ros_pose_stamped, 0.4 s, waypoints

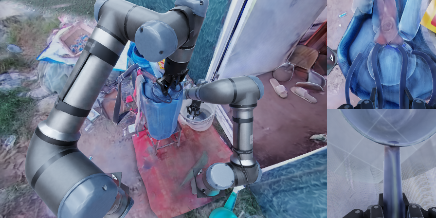R 501 -300 387, -53 21 -82, -56 -81 16, 27. L 275 -60 1025, 0 12 -99, 60 -79 -10, 40. Camera -106 -9 1487, 54 -4 -84, -6 -100 2
right_pose: {position: {x: 0.5011, y: -0.3001, z: 0.3866}, orientation: {x: -0.905, y: 0.307, z: 0.296, w: 0.013}}
right_gripper: {position: 0.0271}
left_pose: {position: {x: 0.2749, y: -0.0599, z: 1.0251}, orientation: {x: -0.947, y: -0.315, z: -0.018, w: 0.060}}
left_gripper: {position: 0.0404}

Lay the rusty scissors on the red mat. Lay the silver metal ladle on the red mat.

right_pose: {position: {x: 0.4972, y: -0.2978, z: 0.4048}, orientation: {x: -0.906, y: 0.306, z: 0.294, w: 0.011}}
right_gripper: {position: 0.0003}
left_pose: {position: {x: 0.2702, y: -0.0625, z: 1.0318}, orientation: {x: -0.947, y: -0.316, z: -0.019, w: 0.059}}
left_gripper: {position: 0.0009}
